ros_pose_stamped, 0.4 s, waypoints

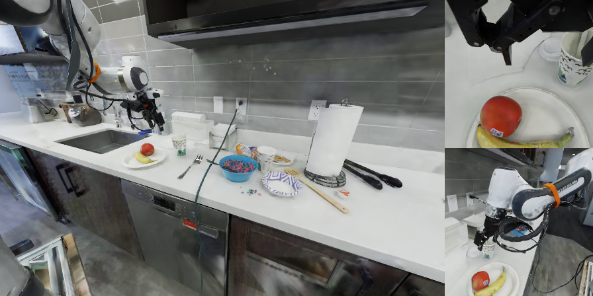R 539 393 165, 20 7 -98, 10 -99 -5, 88. Camera 165 -393 402, 70 59 -40, 65 -76 1
pose: {position: {x: 0.5395, y: 0.3927, z: 0.1650}, orientation: {x: -0.993, y: -0.045, z: -0.102, w: 0.030}}
gripper: {position: 0.0882}

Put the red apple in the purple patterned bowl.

pose: {position: {x: 0.4995, y: 0.4573, z: 0.1181}, orientation: {x: -0.994, y: 0.111, z: -0.011, w: 0.001}}
gripper: {position: 0.0878}
